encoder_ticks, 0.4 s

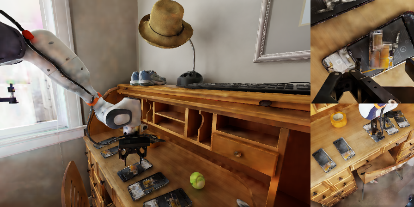R joints -25 41 8 -101 -7 141 -61, 626 -192 208, 0 0 -100, -74 67 0, 68. Camera 232 -642 638, 78 60 -19, 61 -79 0
1766,2520,2143,901,1965,3655,1355,68

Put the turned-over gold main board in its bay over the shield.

1765,2521,2143,896,1964,3660,1356,58
